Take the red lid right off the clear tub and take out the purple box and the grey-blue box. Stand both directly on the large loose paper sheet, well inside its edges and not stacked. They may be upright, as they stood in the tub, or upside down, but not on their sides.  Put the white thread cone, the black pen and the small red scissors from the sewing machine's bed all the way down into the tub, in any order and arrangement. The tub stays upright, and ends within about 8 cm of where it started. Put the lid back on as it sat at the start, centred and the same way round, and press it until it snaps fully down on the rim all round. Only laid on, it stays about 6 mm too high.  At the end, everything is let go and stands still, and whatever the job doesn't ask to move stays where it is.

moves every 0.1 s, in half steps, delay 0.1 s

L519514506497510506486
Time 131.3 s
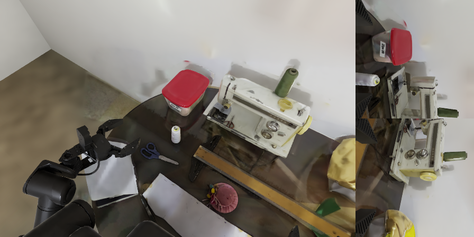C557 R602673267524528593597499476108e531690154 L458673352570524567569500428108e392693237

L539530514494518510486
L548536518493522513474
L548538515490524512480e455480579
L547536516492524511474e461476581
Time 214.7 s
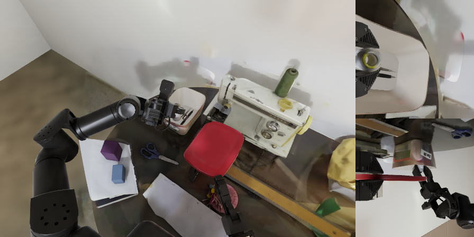C557 R534685307476497597502400498011e596661175 L497700393525578557592499462041e401653322

R486502512501498502490 L503518496
R484504513 L502514499
R484502513 L501516497
R487500509 L499514498
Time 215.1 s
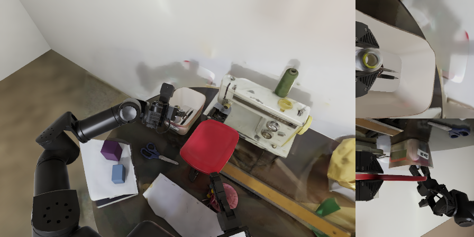C557 R531685309475497597503400497011e594666178 L497703392525578557592499462041e402655321

R488500508 L499514498
R488502508 L499514498
R491502509500498500490 L499514498
R491502509 L500512500
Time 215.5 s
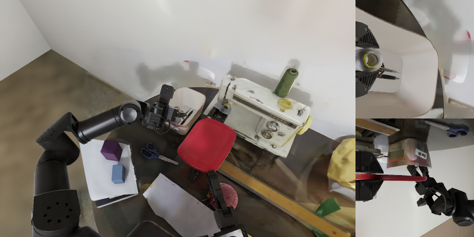C557 R528686311475496597503400497011e593669180 L497705392525578557592499462041e401656321

R493500508 L500510500
R495500503 L501508497499500503514
L501506497499500503512
L501504497500500500510
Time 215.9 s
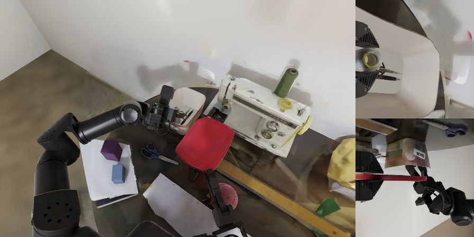C557 R527686312474496597503400497011e592670181 L497706392524578557593499462045e402656321

hold
L501504497
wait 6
L495464491498502501500
L492428484
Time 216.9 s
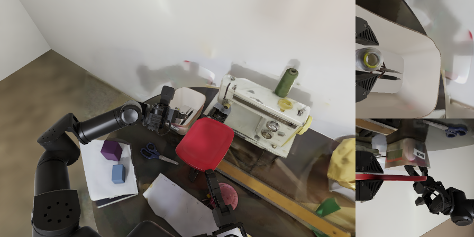C557 R527686312474497597503400497011e592670181 L497706391524579556592500462052e401656321

L486402487500510500489
L484406481498518501489
L476406483497522504471
L473408482496526505476
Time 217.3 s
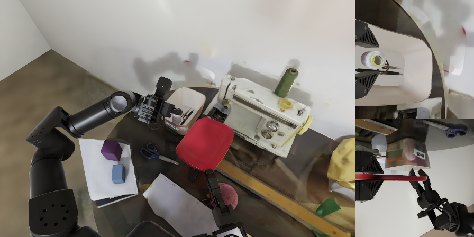C557 R527686312474497597503400497011e592670181 L494691386527582551588500453041e399649322

L468408485495530503463
L467410483495530503473
L479442495498516501485e508478507
L496476505
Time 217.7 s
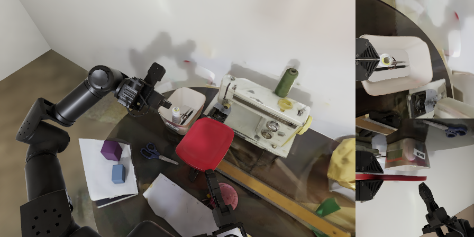C557 R527686312474497597503400497011e592670181 L488675382534585541577500436000e398640323

hold
hold
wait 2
R490500523
R477500548
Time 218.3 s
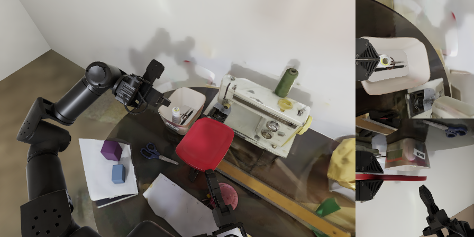C557 R527686313474497597503400498011e592671182 L488673382535584541576500435000e398640324

R469494559
R469494559503500501490
R469494559
R469496559
